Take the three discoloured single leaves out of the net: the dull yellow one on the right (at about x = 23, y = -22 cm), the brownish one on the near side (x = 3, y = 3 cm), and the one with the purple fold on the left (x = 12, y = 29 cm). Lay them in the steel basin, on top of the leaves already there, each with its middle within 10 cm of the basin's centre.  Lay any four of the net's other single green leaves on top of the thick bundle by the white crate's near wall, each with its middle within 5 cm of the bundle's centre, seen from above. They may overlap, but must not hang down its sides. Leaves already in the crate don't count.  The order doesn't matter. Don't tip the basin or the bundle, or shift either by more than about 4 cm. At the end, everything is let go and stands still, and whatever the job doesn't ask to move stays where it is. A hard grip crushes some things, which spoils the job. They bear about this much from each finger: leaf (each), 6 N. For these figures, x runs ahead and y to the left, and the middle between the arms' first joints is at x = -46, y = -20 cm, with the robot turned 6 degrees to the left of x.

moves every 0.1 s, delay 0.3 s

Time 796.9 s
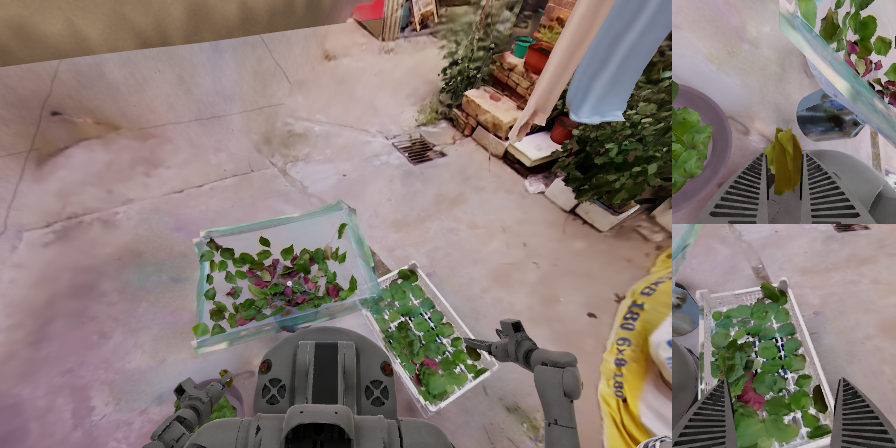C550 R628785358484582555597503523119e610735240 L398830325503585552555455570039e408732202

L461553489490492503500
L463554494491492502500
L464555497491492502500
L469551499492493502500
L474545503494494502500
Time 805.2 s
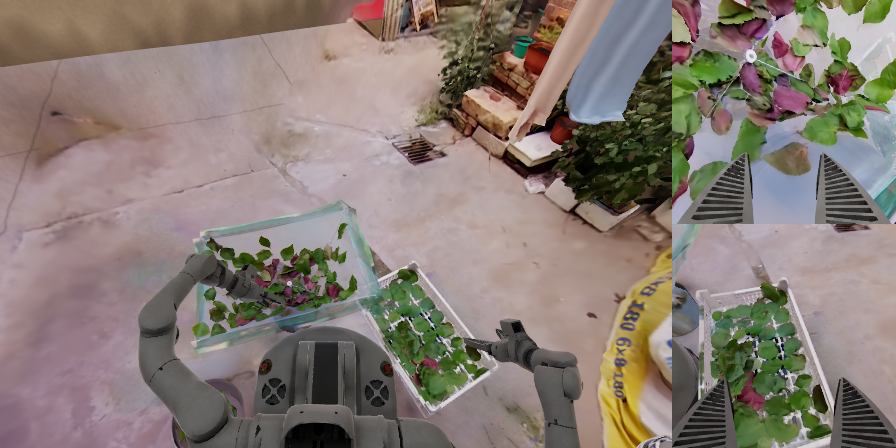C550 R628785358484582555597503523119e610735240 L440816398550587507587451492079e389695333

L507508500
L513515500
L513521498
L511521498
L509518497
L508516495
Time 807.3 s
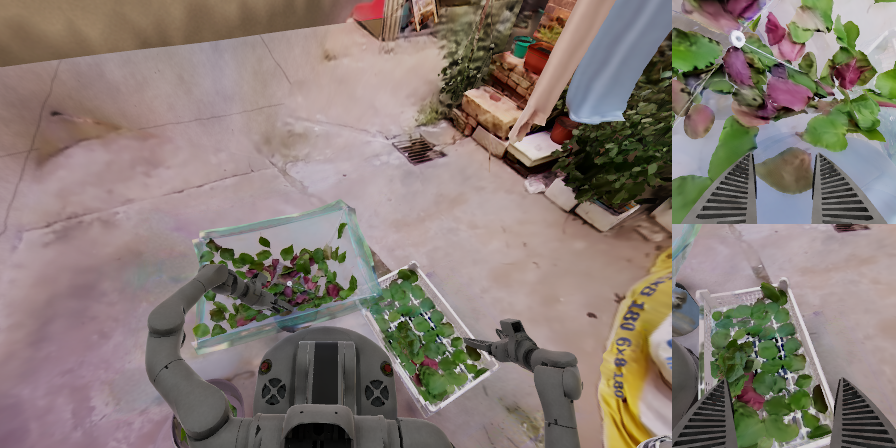C550 R628785358484582555597503523119e610735240 L449827396550586507586450493069e391700334

L488479505
L484475503
L483473502
L489482502
L496492502
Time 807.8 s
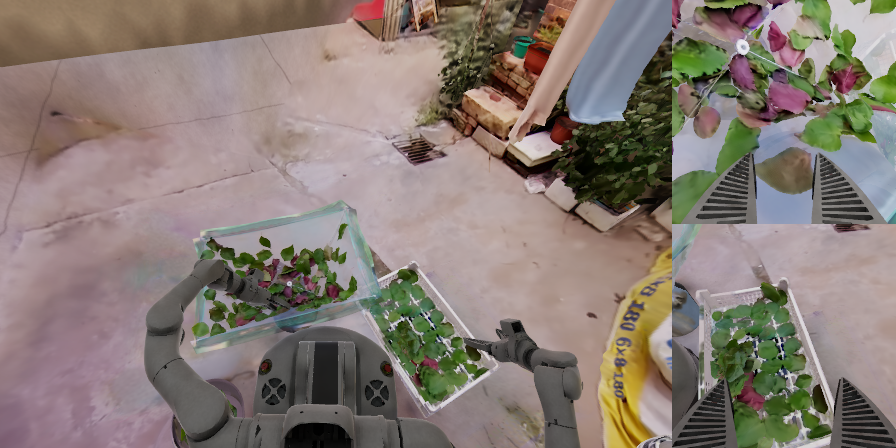C550 R628785358484582555597503523119e610735240 L445820397550586506586450493069e391698334

L499498500
L499498500
hold
hold
hold
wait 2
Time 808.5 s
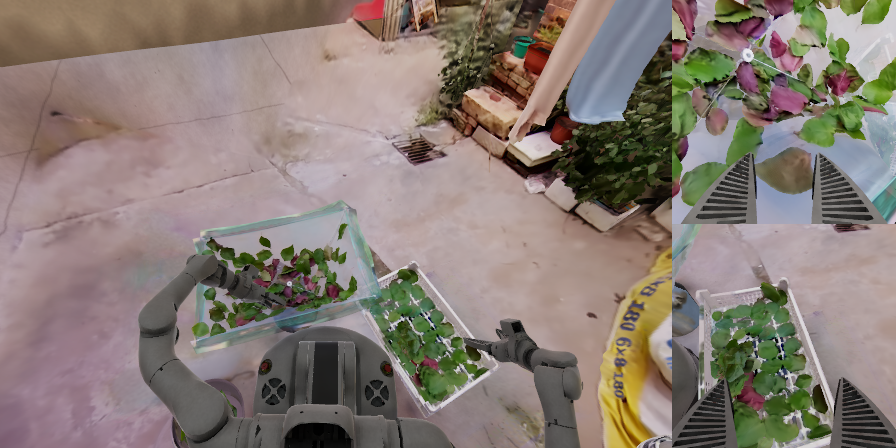C550 R628785358484582555597503523119e610735240 L442816398550586507586450493069e389694333

L494490497498501499500
L487479494495502499500
L479469488494503499500
L477464481493504499500
L472461469492504499500
L470460461492504499500e494469491
L468465453492504499500e488469484
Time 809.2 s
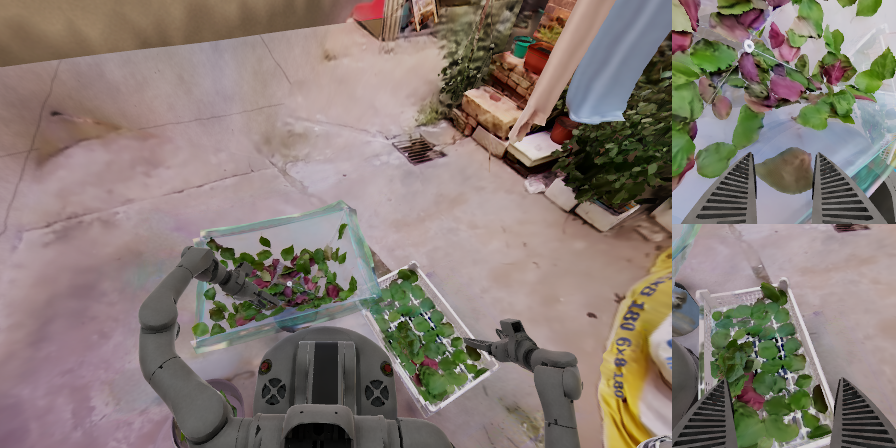C550 R628785358484582555597503523119e610735240 L434805391552586496585448493069e389689333

L469465457495504498500
L470478451495503497500
L468489446495501497500
L468503447497500496500
L469512449499499495500e479499468
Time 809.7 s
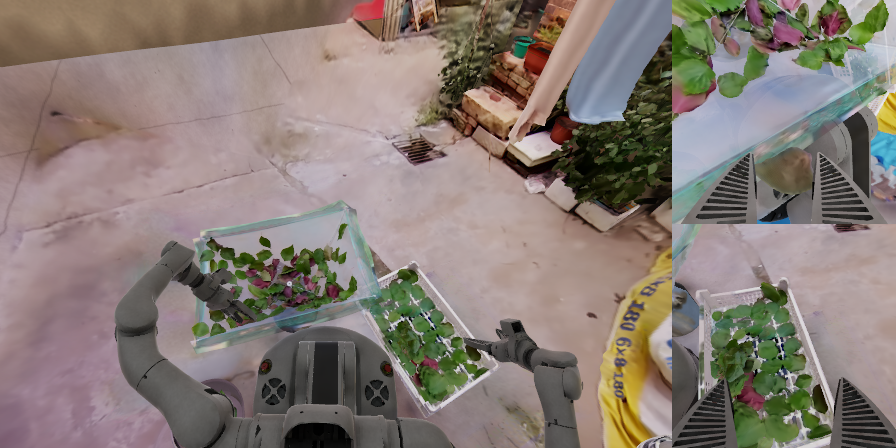C550 R628785358484582555597503523119e610735240 L415791362552583478584446495069e382679323

L469524452500498496500e483504471
L472526465504498497500
L473538463504498498500
L474545462504497498500
L474551464504497500500e492523483
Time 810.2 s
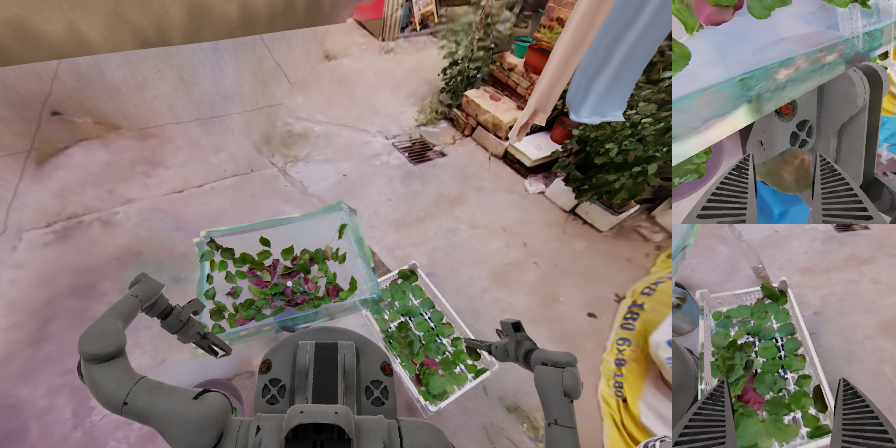C550 R628785358484582555597503523119e610735240 L399800338556580476582442498069e373681310

L473555463504496501500e495524490
L475556469505497502500
L475559467505497504500
L475561464505497505500
L476562464505497505500
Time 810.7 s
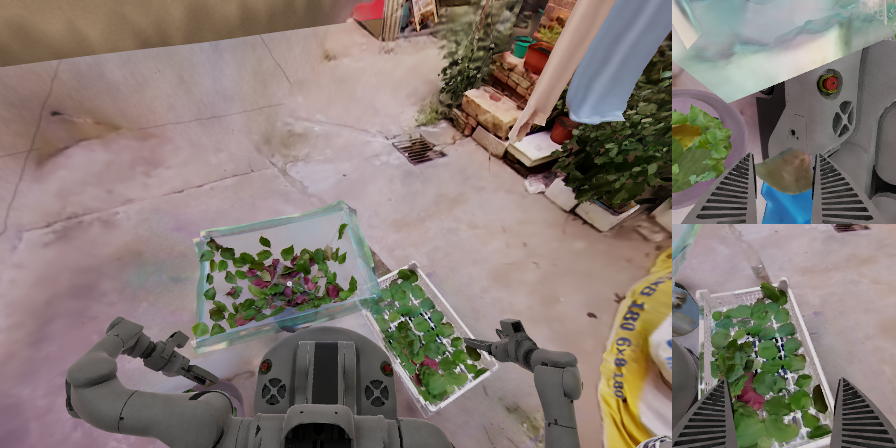C550 R628785358484582555597503523119e610735240 L386825321557581486582442498069e368692301

L477564463505498507500
L478566461504499508500
L482561465504498507500
L484558466504499507500
L488548470503500507500
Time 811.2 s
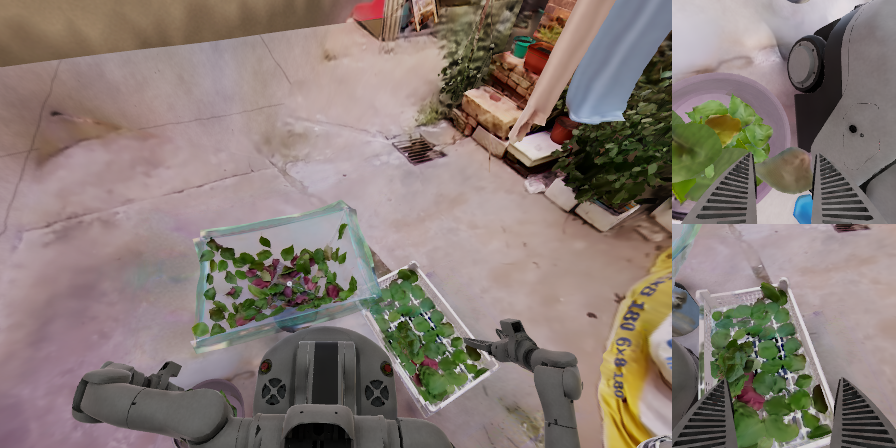C550 R628785358484582555597503523119e610735240 L375856309549587500587451496069e369709302

L492539475502500506500
L495530486502499504500
L497525489502500503500e511528497
L498520492502500502500
L499516497502500502500
